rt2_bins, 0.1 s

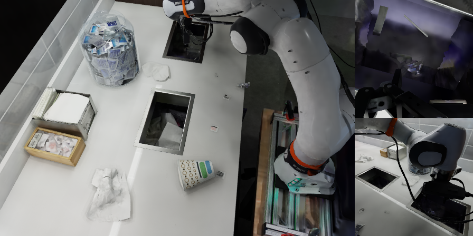R 537 -509 18, -1 -1 -100, -36 93 -1, 88. Camera 320 493 905, 13 -53 -84, -97 -24 0

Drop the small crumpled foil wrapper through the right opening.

0 128 128 128 128 128 128 0
